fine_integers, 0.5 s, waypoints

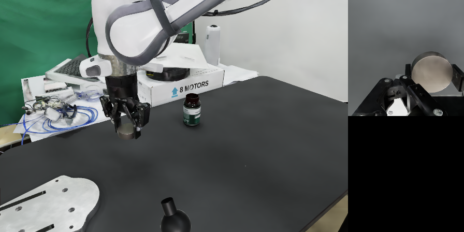R 650 342 121, 0 -1 -100, -90 -44 0, 55. Camera 148 564 471, 70 -52 -49, -60 -80 0
64995,34197,12058,26559,-16647,90,5477

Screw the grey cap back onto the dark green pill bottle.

69851,15569,15652,26628,-16627,40,1403
